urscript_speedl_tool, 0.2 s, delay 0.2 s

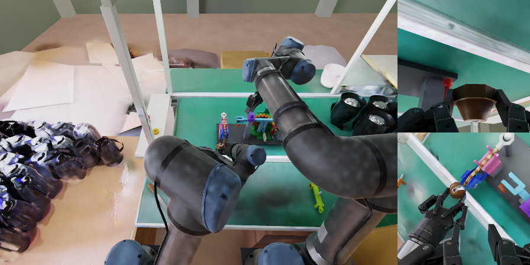R 225 619 659, -35 93 -11, 68 34 65, 34. L 112 840 604, -33 71 62, -89 -1 -46, 51. Camera 914, -1 76 65, 100 1 0

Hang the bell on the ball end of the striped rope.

speedl(in_tool([0.000, 0.000, 0.000, 0.00, 0.00, 0.00]), a=5) # right
rq_move(157) # right
speedl(in_tool([-0.003, -0.011, 0.011, 0.00, -0.04, 0.00]), a=5) # left
rq_move(225) # left
